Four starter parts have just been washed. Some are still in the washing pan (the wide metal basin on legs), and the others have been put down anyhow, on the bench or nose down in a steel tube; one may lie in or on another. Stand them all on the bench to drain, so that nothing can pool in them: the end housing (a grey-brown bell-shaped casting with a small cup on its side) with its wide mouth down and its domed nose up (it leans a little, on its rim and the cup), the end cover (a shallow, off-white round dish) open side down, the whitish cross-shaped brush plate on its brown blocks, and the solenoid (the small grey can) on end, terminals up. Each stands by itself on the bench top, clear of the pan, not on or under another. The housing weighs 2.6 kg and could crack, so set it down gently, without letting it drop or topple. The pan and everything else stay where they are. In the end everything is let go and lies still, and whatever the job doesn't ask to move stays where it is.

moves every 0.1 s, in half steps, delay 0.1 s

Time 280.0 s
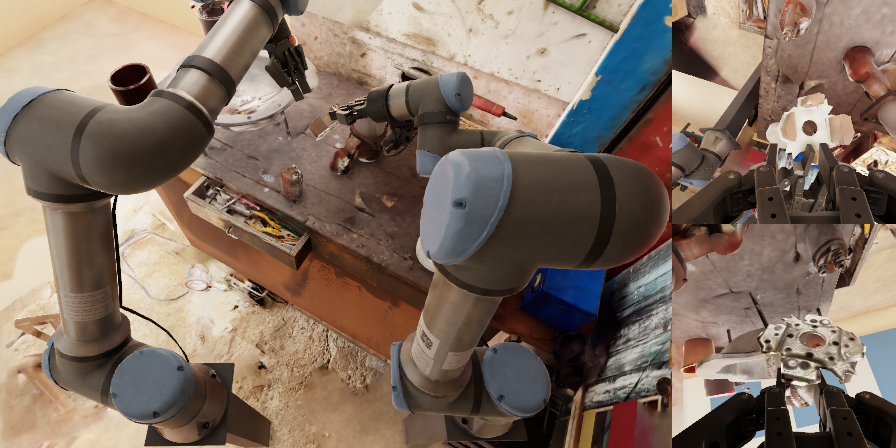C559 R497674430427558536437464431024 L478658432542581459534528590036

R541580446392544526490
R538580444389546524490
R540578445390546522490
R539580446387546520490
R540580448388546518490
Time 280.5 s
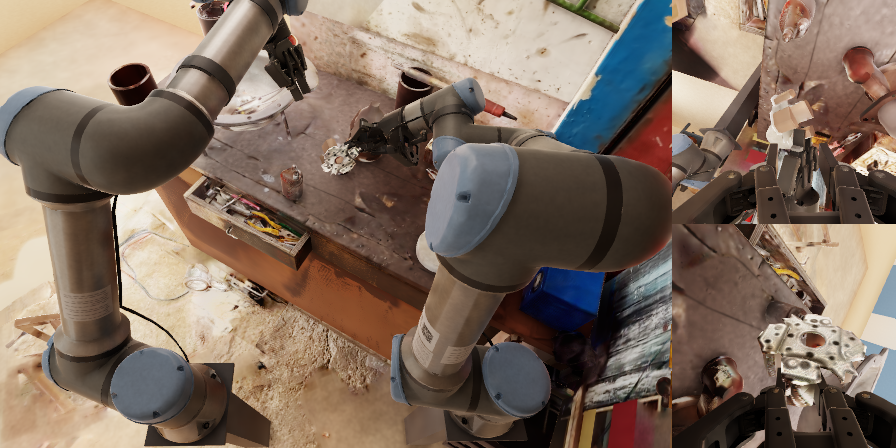C559 R506692417423564509437423507024 L478658432542581459534527590036

R540578448387546517490
R540578445388546515490
R539578446386544511490
R539578446386540511490
R536578454397534510490
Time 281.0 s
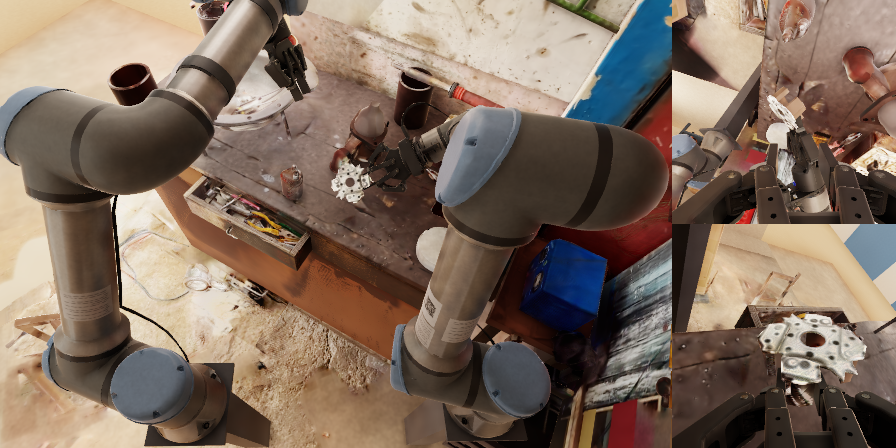C559 R514709405416551484460461583024 L478658432542581459534527590036

R533578457407530509490
R519570477445518505490
R511562488473508503490
R501536498
R500518497
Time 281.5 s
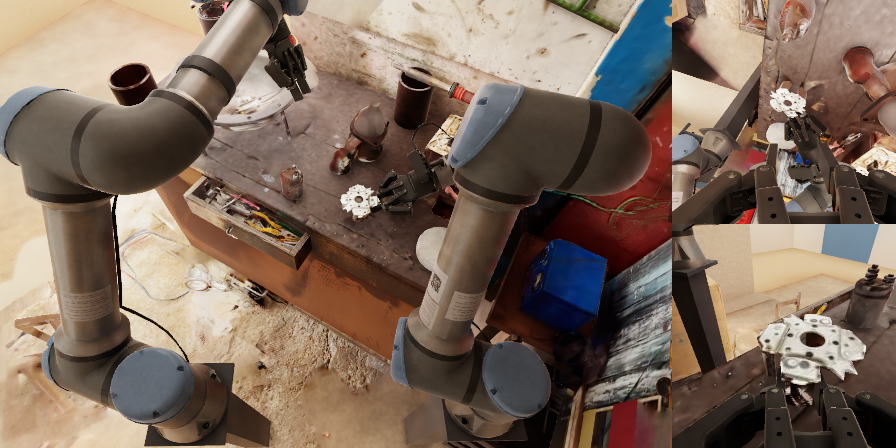C559 R519723399411539477473497596024 L478658432542581459534527590036

hold
hold
R502514497497500498490
R505528494
R505532494
R504526495498500499490
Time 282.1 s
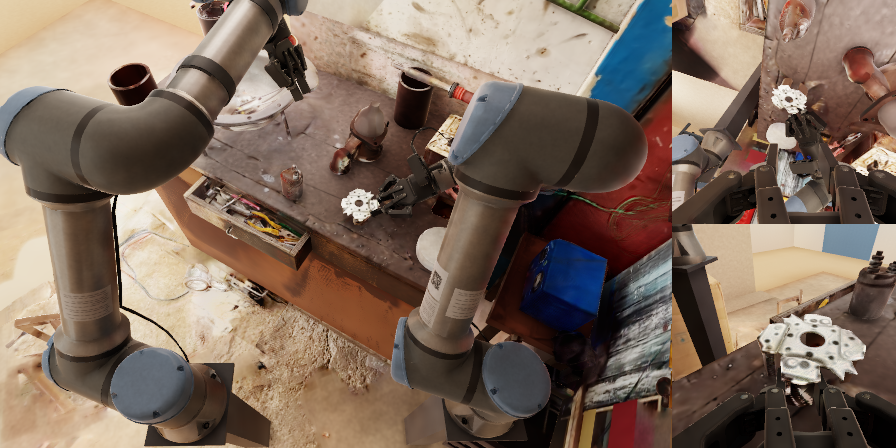C559 R519727399411540476473498596024 L478658432542581459534527590036

R503520500
R501518498
R501512498498500499515
R501506498498500499515
R500502497498500499515
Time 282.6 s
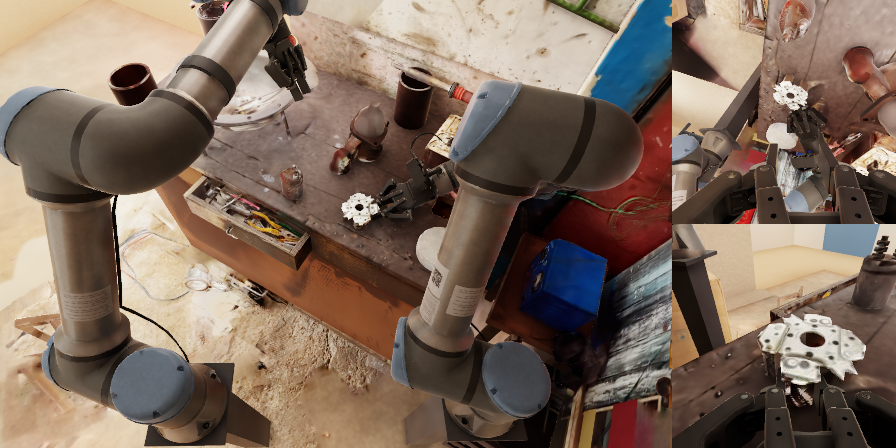C559 R519730399412541476473499596031 L478658432542581459534527590036

R498502499500500500508
hold
hold
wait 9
R515492503
R529486508
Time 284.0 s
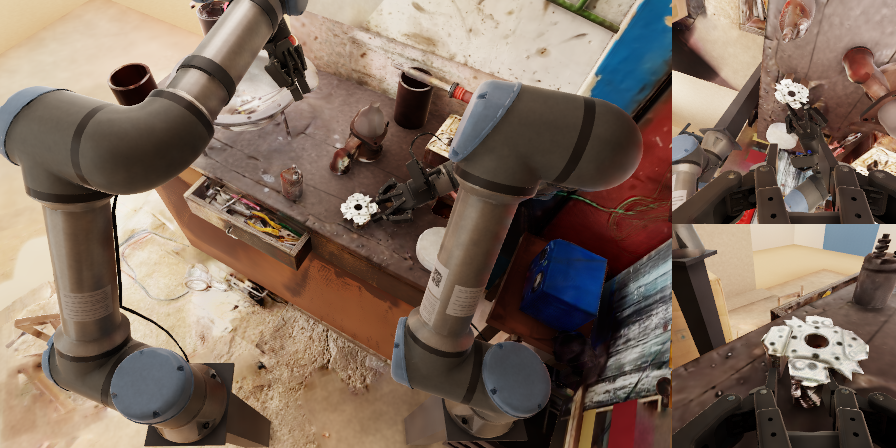C559 R519730399412540476473499596039 L478658432542581459534527590036

R547478514
R552474517
R548476515
R539480514
R523488509
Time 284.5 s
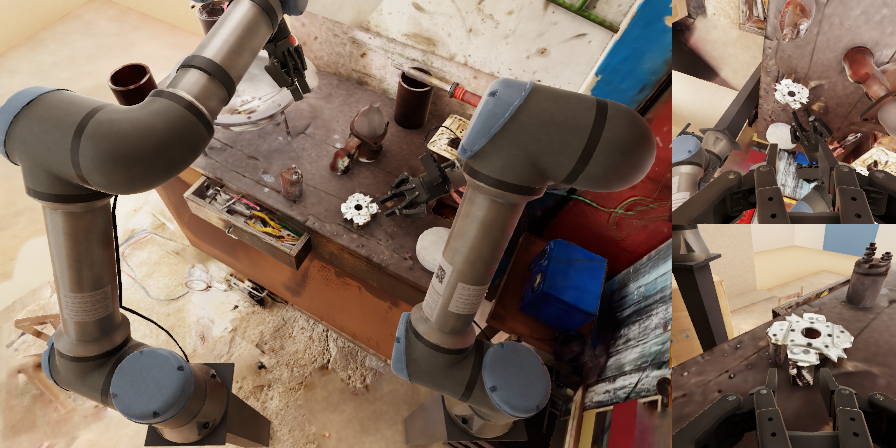C559 R529725401412540476473499596039 L478658432542581459534527590036

R513492507
R503496502
R503496502
R503496502
R503498502
hold
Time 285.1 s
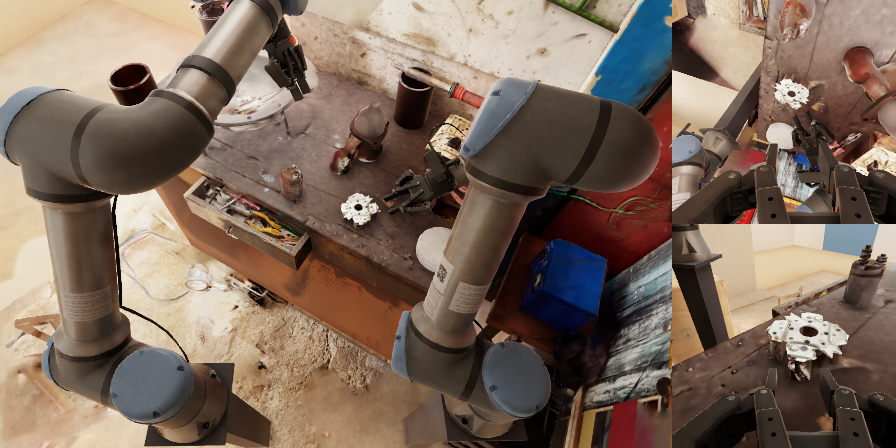C559 R530725402412540476473499596039 L478658432542581459534527590036

hold
hold
hold
hold
hold
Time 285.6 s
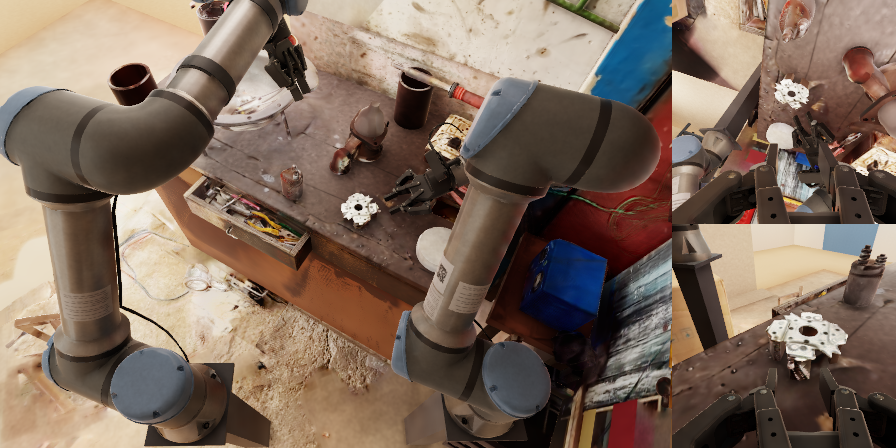C559 R530724402412540476473499596039 L478658432542581459534527590036

hold
hold
hold
hold
hold
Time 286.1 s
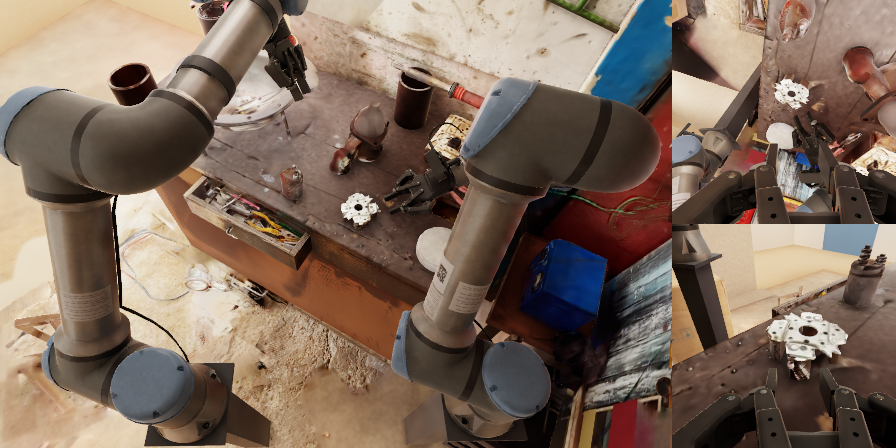C559 R530724402412540476473499596039 L478658432542581459534527590036

hold
hold
hold
hold
hold
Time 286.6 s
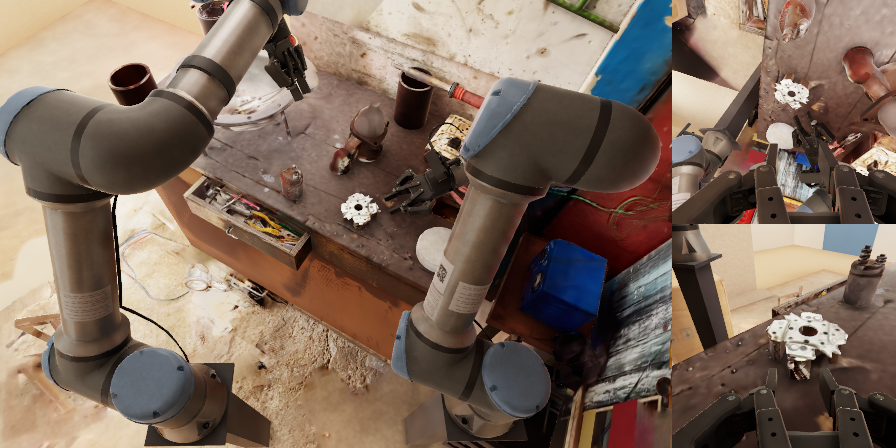C559 R530724402412540476473499596039 L478658432542581459534527590036

done
